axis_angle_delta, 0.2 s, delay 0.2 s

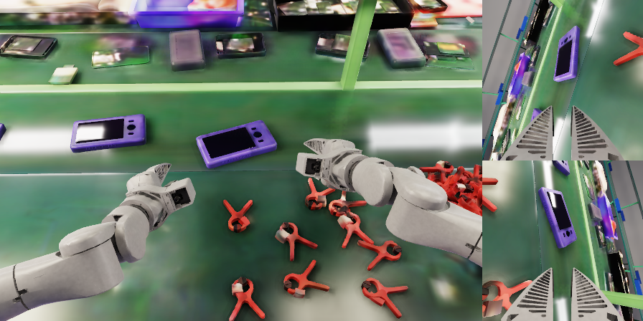R 690 -171 93, 77 23 -60, 63 -12 77, 34. L 629 159 90, 84 -9 -53, -53 -32 -78, 33. Camera 28 4 813, 67 -1 -75, -2 -100 0

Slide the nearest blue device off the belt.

right position: 2.3 0.9 -0.6; rotation: -0.61 -0.20 0.77 3.9; gripper: 2.3
left position: 2.0 -0.6 -0.5; rotation: 0.88 0.03 -0.48 3.6; gripper: 2.4
